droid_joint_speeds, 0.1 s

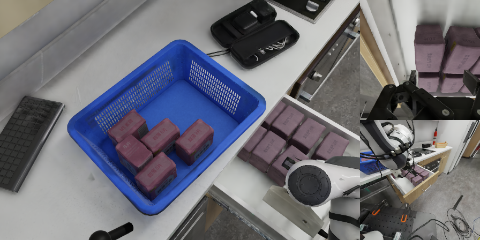R joints -14 7 -1 -147 -99 168 120, 465 -96 -11, 37 -31 -87, 63 78 -1, 76. Camera 146 204 851, 49 5 -87, 3 -100 -4

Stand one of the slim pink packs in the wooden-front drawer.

[0.39, -0.64, 0.18, -0.23, 1.41, -0.42, -0.83, 0.07]
